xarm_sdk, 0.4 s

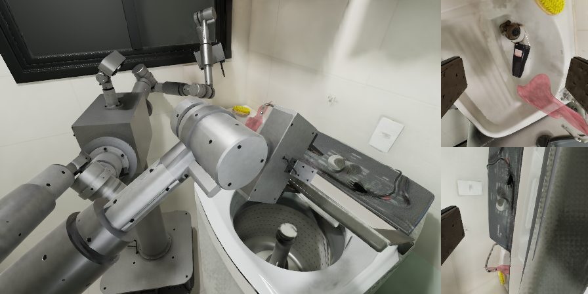R 464 -486 357, 73 33 -60, -51 -32 -80, 78. L 394 421 289, 30 2 -95, 95 0 30, 78. Camera 248 -797 645, 11 82 -56, 99 -14 0
right.set_servo_cartesian([464.4, -486.2, 356.9, -126.9, -3.9, -62.6])
right.set_gripper_position(850)
left.set_servo_cartesian([394.2, 421.0, 289.2, 162.6, -0.9, 90.2])
left.set_gripper_position(849)

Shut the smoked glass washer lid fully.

right.set_servo_cartesian([413.2, -470.4, 320.5, -113.9, 0.0, -58.5])
left.set_servo_cartesian([394.2, 421.0, 289.3, 162.6, -0.9, 90.2])
